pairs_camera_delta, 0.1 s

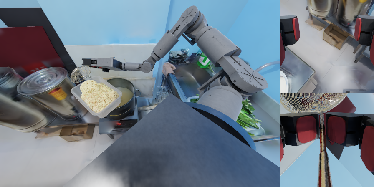R -387 -214 645, -95 -15 29, -30 9 -95, 2. L -538 324 73, -52 -5 86, 75 -50 43, 106. Base. Head -42 50. Camera 876, 0 -65 -76

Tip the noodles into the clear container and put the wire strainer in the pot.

R: position x=-4 y=-8 z=-9 rotation rx=+4.2 ry=-0.1 rz=-0.6 grip=-2 | L: position x=+0 y=+0 z=+0 | head pan=+0.1 tilt=+0.0
